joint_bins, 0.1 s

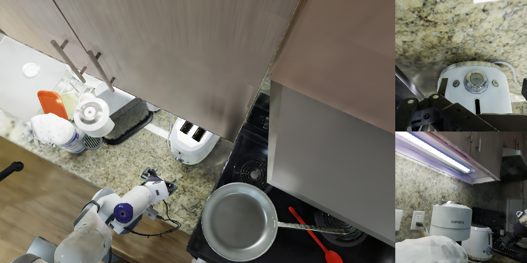R joints -15 33 7 -128 9 197 -11, 661 -119 119, 57 -10 -81, 17 99 0, 88. Camera 532 -320 1462, 26 11 -96, 41 -91 0

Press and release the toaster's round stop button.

128 128 128 128 128 128 128 254
